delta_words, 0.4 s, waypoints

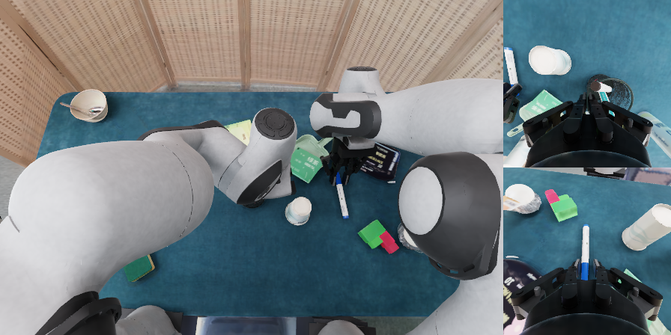R 261 822 287, 1 84 -54, -99 -5 -10, 28. L 38 755 251, 0 100 0, -99 0 -16, 4. Camera 852, 0 93 37, 100 0 0

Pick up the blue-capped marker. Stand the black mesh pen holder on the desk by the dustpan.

R right 2 down 12 away 9 tipaway 1 cw 1 tipright 2 open 1 L right 8 down 8 near 2 ccw 1 close 4
